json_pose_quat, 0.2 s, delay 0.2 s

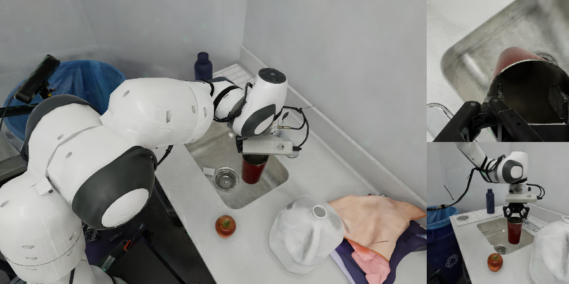R 599 -45 99, -1 1 -100, -66 75 1, 56. Camera 119 -313 874, 44 42 -79, 69 -72 0
{"arm": {"position": [0.599, -0.045, 0.099], "rotation": [0.003, 0.353, -0.935, -0.005], "gripper": 0.056}}

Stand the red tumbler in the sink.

{"arm": {"position": [0.599, -0.045, -0.002], "rotation": [-0.001, 0.355, -0.935, -0.002], "gripper": 0.088}}
